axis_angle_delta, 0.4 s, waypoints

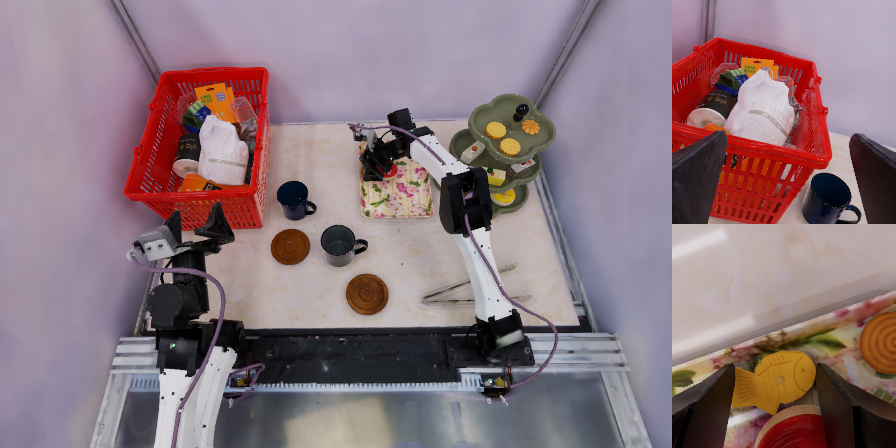R 545 -41 23, 22 70 -68, 94 -33 -4, 57. L 206 323 345, 94 15 31, 7 -97 25, 86. Camera -170 27 954, 49 3 -87, 0 -100 -4

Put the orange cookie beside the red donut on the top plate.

right position: 0.0 0.5 3.6; rotation: 0.75 -0.61 0.25 3.5; gripper: 4.6
left position: 0.0 0.0 0.0; rotation: 0.35 -0.74 0.58 0.1
